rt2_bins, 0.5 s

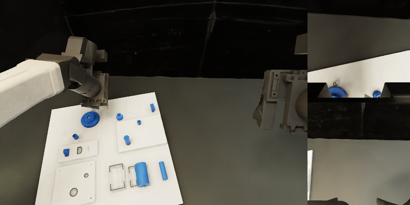R 336 -250 218, 73 -1 -68, -1 -100 0, 73. L 466 179 60, 47 -3 -88, 1 -100 3, 28. Camera 131 -18 539, 59 5 -80, 3 -100 -3

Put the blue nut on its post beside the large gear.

0 128 128 128 128 128 128 3 131 130 126 128 126 132 158
